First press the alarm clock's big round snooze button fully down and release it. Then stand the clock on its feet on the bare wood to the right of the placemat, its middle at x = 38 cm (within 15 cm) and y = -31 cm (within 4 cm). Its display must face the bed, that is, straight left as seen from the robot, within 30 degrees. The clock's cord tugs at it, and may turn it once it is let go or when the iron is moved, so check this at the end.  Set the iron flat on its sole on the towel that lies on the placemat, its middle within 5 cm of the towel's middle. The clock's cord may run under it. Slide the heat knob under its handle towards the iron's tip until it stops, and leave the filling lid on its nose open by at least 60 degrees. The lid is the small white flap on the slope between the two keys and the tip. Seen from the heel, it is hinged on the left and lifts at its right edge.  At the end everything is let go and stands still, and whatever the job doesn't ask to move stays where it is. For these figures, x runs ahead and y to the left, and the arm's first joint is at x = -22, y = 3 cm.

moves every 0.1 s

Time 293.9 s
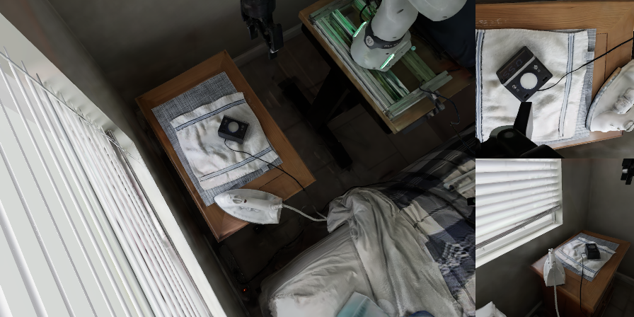C575 R519677368515596475548471417087e621584420

R498507498501494500500
R496514496501487501500
R492530492503473502486
R487544489504461504486
R481554486505453506477
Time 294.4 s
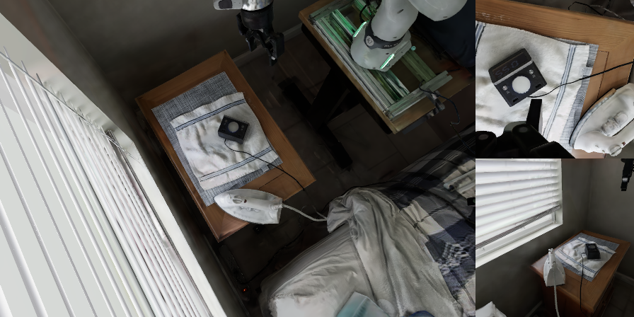C575 R519686366519596481568473432073e615585416

R476559484505449506488
R474559484504447507479
R473558484503446507489
R473557484502446507479
R473556484501446508489
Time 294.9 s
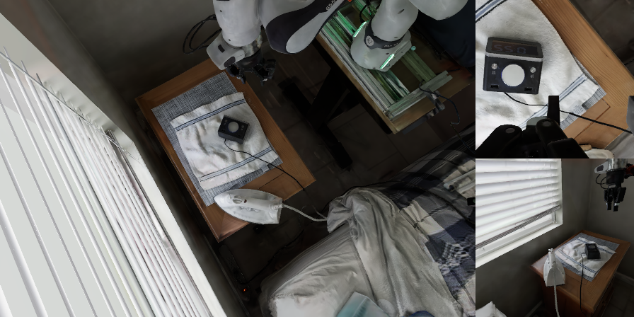C575 R514706362519598496596481482051e602588405

R473556483500445508479
R474556483499445508490
R475556483499445507480
R475556483498446507489
R475556483497446506480
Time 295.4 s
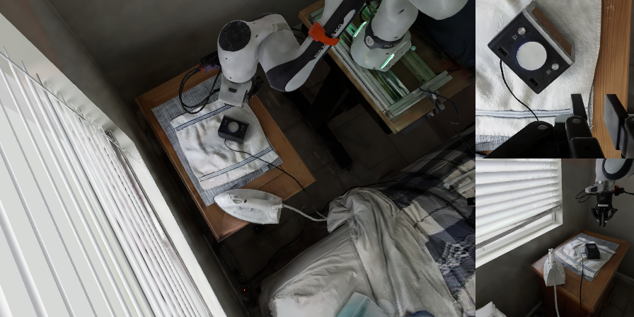C575 R507730355508600504584491553020e589595393

R474557483496446505489
R475551486496451504483
R476546487495457504493
R480532490496468503492
R483520492497478502500
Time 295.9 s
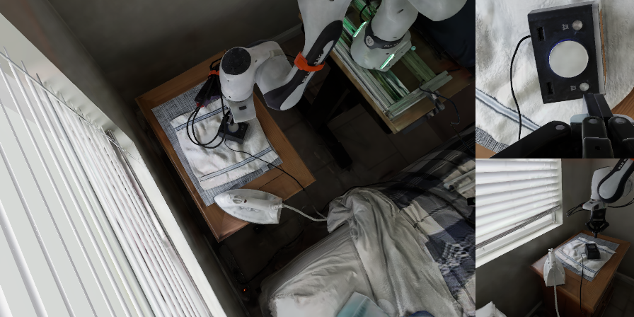C575 R503748351502600502548497588002e578603388

R486512493498484501500
R487507493498487501500
R489504495498491501498
R490502496499494501498
R491501498499496501498
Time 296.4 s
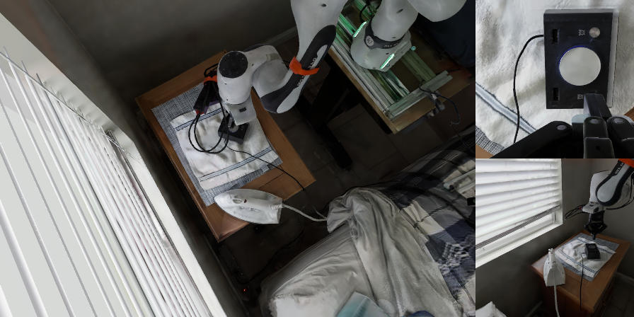C575 R501751350501600501535499594001e575605387

R492500498499497501498
R493500498499497501498
R493500498499497501498
R494501498
R496501499
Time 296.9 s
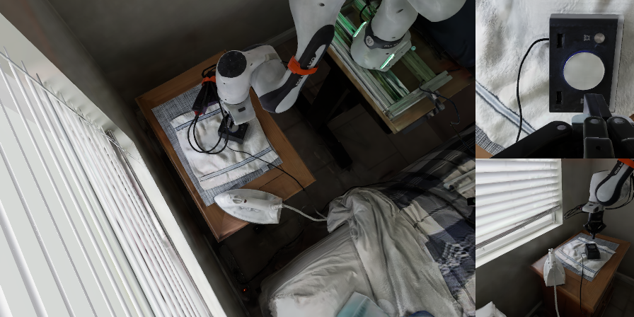C575 R499751350501600500533500594001e575606388

R498501499
hold
hold
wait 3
R499512502
R498523503
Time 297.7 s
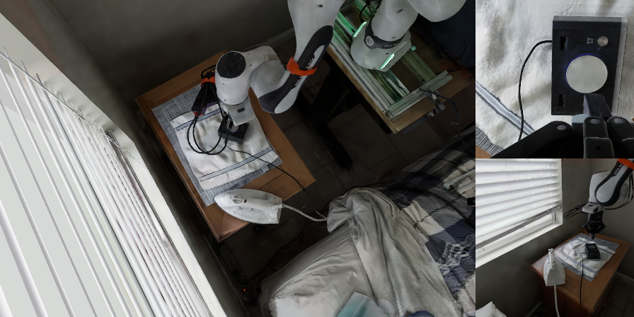C575 R499752349500600500533500595001e573607387

R499523503
R499527503
R498526501
R497522500
R497519499
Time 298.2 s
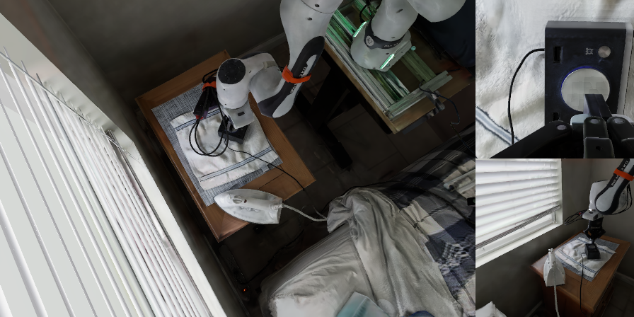C575 R499761351500600500533500595001e569611386

R498516499
R498514499
R498510499
R498509499
R499508499
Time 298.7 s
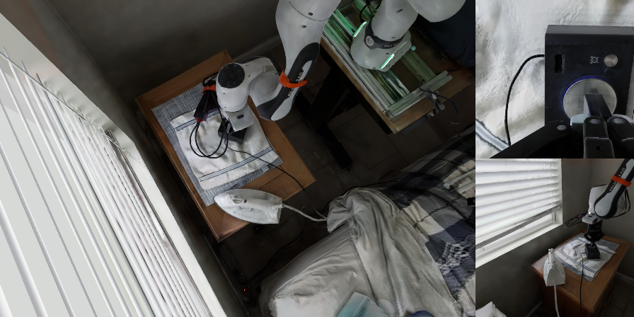C575 R498766351500600500533500595001e567615384

R499506500
R499507500
R499508500
R499508500
R500508500
R500508500
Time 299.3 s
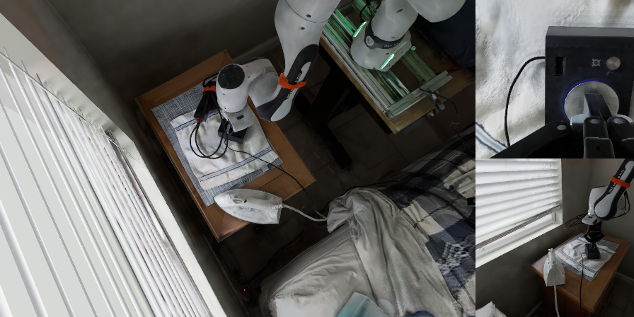C575 R498767350500600500533500595001e566615384

R500507500
R500507500
R500506500
R500506500
R500505499
R500505499
R500505500
R500505500
R500505500
R500505500
R500505500
R500505500
R500505500
R500502500
R500499500
R500496500
R500493500
R500493499
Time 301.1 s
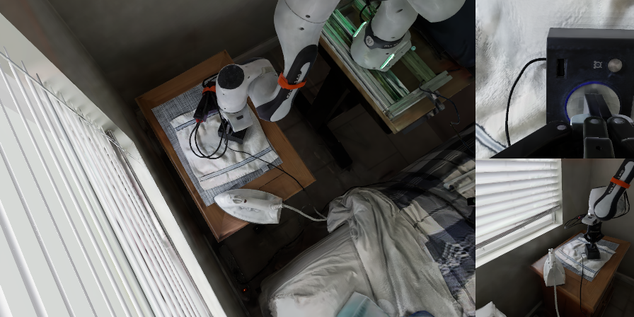C575 R498767350500600500533500595001e566616384

R500493498
R501493499500501500540
R502494499500501500540
R503494500501501499540
R504495501501501499540
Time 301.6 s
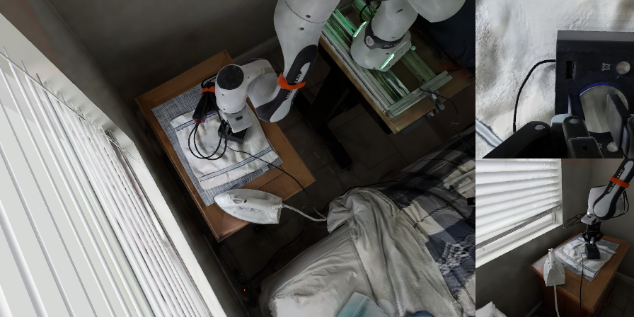C575 R497767349499600499532501595023e566616384

R504496503501501499540
R504495503501501499540
R504495503501501499540
R504495503501501499535
R503495503501501499525
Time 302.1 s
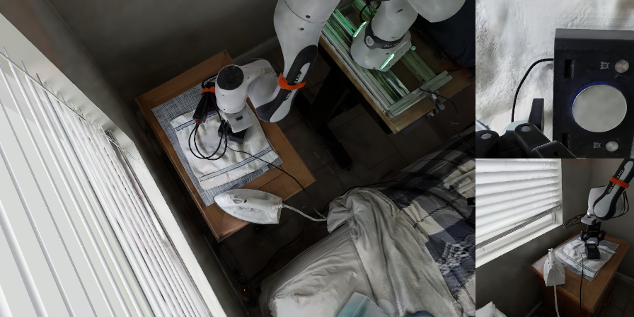C575 R497767349500600500532500595077e566616384

R503494502501501500515
R502494501501501500505
R502494501
R502496500
R503497500
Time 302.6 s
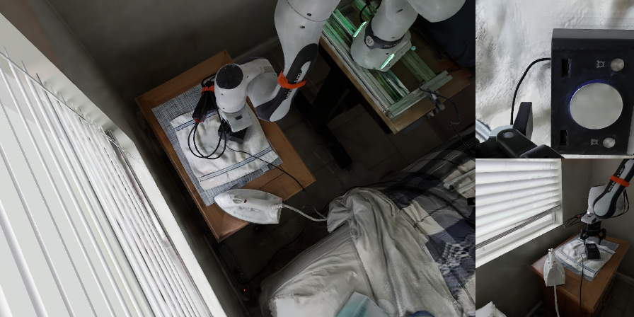C575 R497766350500600500533500594087e566615384

R503499501
R502501501
hold
hold
R499505500
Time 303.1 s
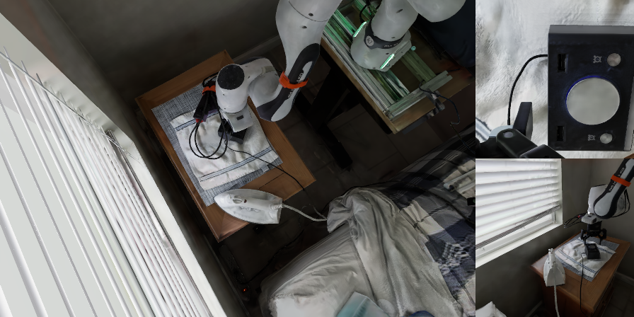C575 R498765350501600501533499594087e567615384

R499510499
R499515499
R498520499
R496524498
R495526497
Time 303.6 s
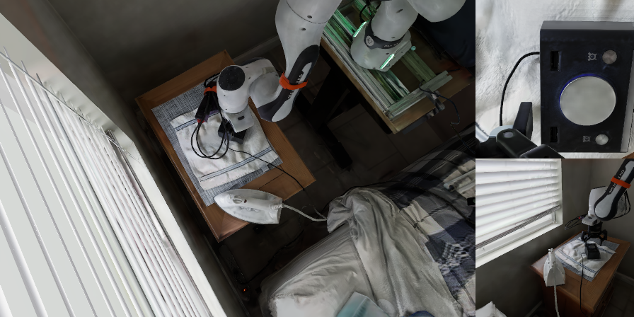C575 R500768351502600501533498594087e566616384

R494527497
R493525497
R492523496
R490519495
R490518495
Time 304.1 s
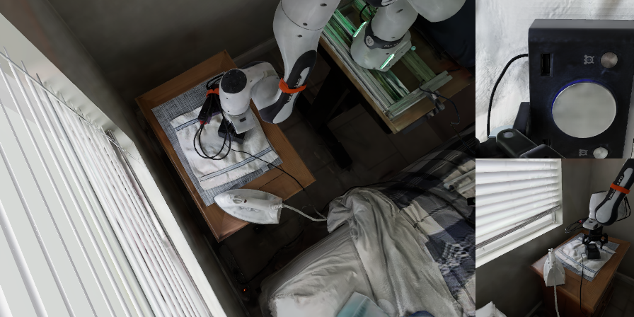C575 R501773352502600502533498594087e564618383

R489518495
R489519496
R489519496
R489517496
R489515496
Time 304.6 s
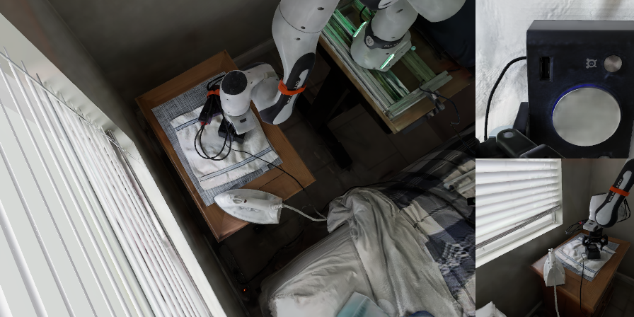C575 R501775352502600502533498594087e563620382

R489513495
R489512495
R490510496
R493508497
R496504498
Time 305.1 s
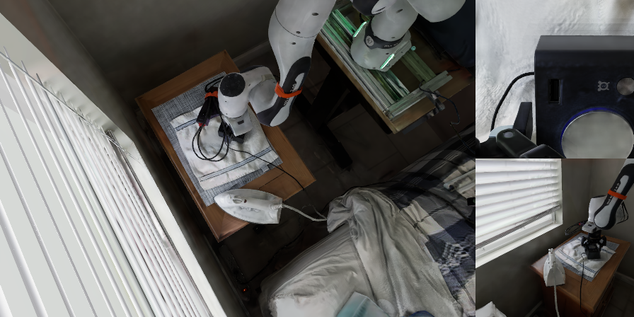C575 R499778352500600501533499594087e562623382

R499501497
R501498498
R502497499
R502497500
R502498501
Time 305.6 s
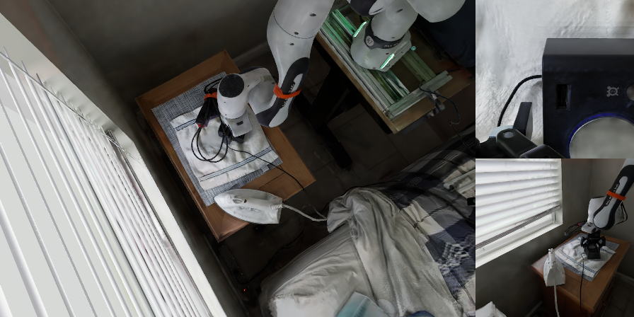C575 R498779351500600500533500594087e561624382

R502498501
R502498501
R502498501
R502498501
R502498501
R502498501500500500460
R502498501500500500460
R502498501500500500460
R502498501500500500460
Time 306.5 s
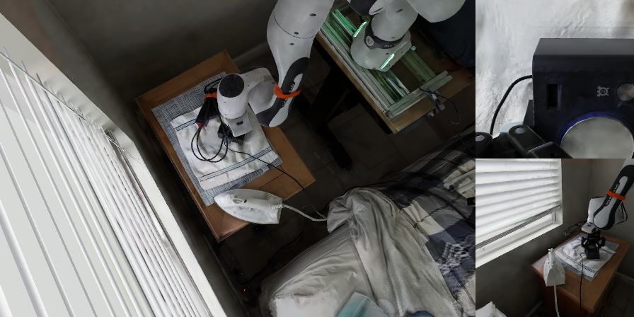C575 R498779351500600500533500594077e561624382

R502498501500500500460
R502498501500500500460
R501498501
R501498501
R500498500
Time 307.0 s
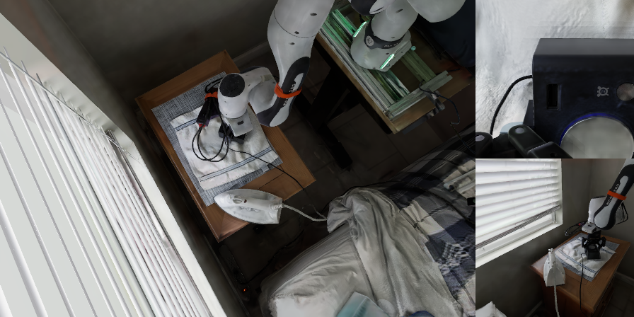C575 R499779351500600501533499594077e561623382

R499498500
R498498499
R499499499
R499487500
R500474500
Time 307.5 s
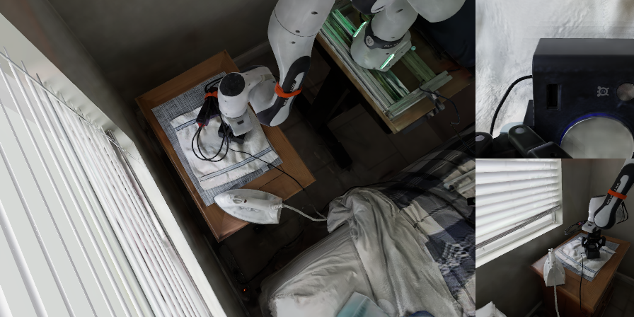C575 R499778351500600500533500594077e561623382

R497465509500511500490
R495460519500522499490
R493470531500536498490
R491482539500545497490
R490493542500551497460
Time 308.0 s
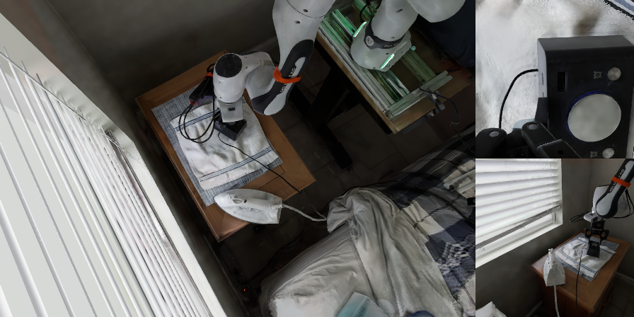C575 R494766359498600499562502579060e566615386

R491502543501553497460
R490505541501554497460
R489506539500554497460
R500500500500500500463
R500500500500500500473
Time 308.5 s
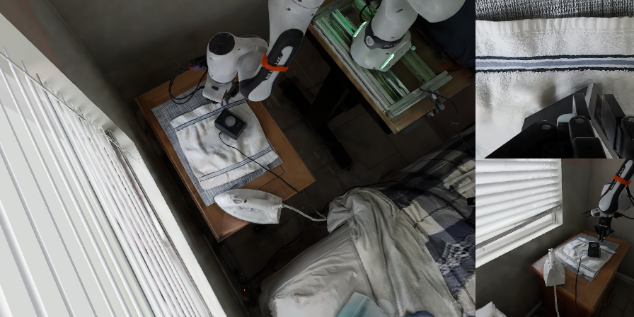C575 R490765372498600499591502542011e566614388

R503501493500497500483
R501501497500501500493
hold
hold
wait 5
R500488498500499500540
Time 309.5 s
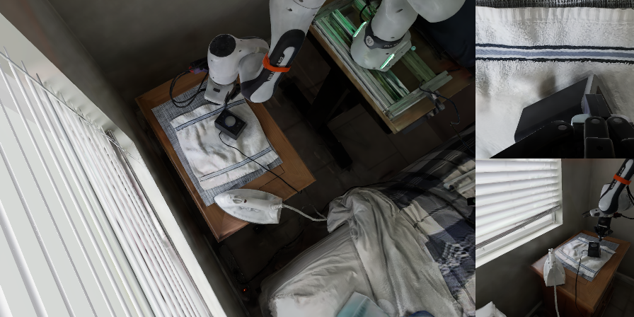C575 R491765371498600499590502543001e566613388

R500475496500497500540
R504475483501484499540
R511479472501472498540
R516489463501464497540
R518498461502461497540
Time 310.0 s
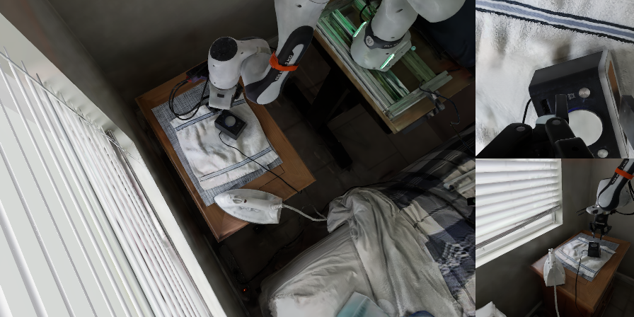C575 R491759364497600499580503560041e569611389

R514503469502467497540
R510504478502473497536
R504504489502482497526
R500503496501489498516
R497503499501493498506
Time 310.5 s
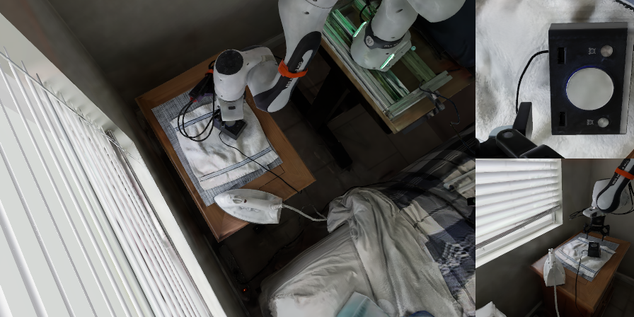C575 R495759355498600499560501580087e569610387

R497503500501495498500
R497503500501496498500
R497503500501496498500
R496502500501497498500
R496503500
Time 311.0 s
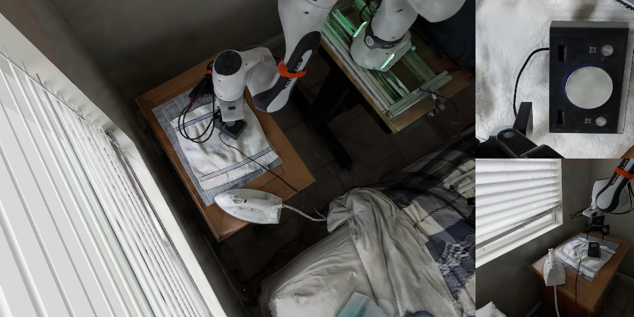C575 R496759355500600500557500582087e569610387

R496503500
R497503501
R498503501
hold
hold
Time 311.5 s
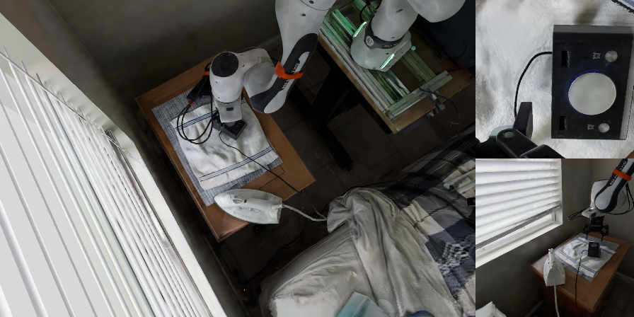C575 R494760355500600500557499582087e568612387

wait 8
R502505500
R503511500
R503517500499501500500
R503522500
R501523499
R499523497
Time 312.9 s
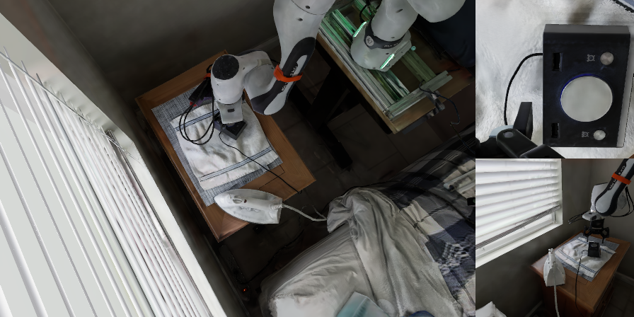C575 R496765357502600501557498582087e566614386

R497521496
R496520495
R496520495
R496520496
R497520496
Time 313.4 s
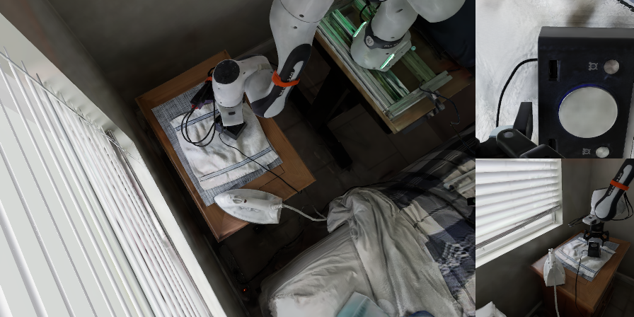C575 R496771357502600501557498582087e564618385

R497519497
R497517497
R497515497
R497514497
R497514497
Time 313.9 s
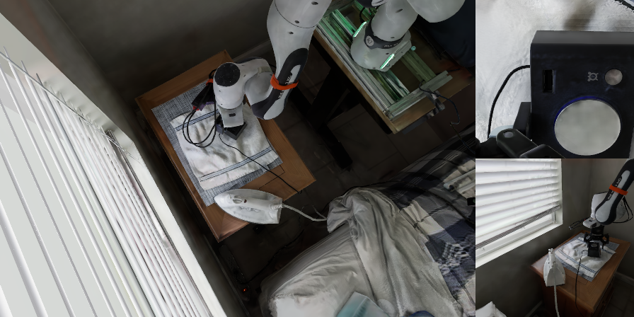C575 R497775358502600501557498582087e562620384

R497512497
R497510496
R497507496
R497506495
R497505495
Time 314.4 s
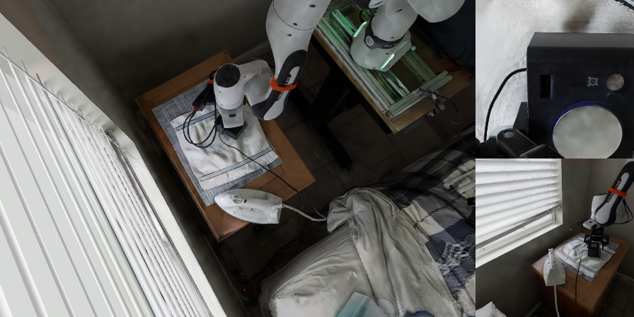C575 R497777358502600501557498582087e561621384

R497505496
R497505497
R498504498
R499502499
hold
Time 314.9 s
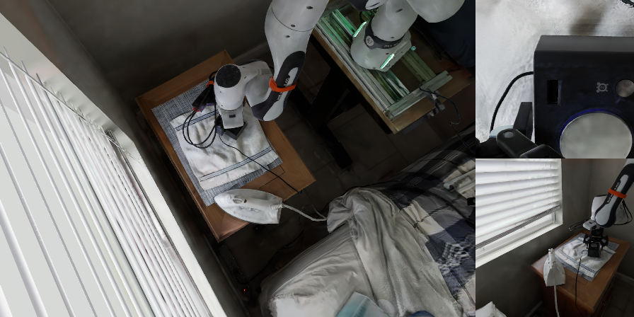C575 R496778357500600500557500582087e560623385

hold
hold
hold
hold
hold
R501499500501500500460
